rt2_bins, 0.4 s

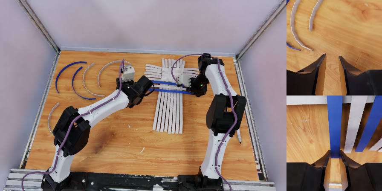R 439 -337 27, -6 14 -99, 99 -10 -8, 14. L 436 82 88, 71 50 -51, 39 -87 -31, 24. Camera 49 -48 855, 41 1 -91, 2 -100 0

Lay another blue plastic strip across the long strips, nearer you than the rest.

0 128 129 128 128 127 129 255 128 141 125 97 133 178 184
